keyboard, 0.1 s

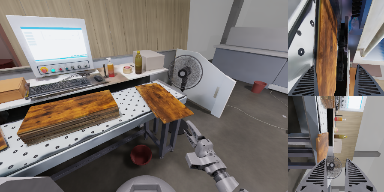R 247 493 466, -21 -4 98, -1 -100 -4, 59. L -926 532 208, -87 24 44, -21 -97 11, 120. Base. Camera 615, 0 53 85, 100 0 0

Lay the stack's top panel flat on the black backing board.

L> d1 f2 s1
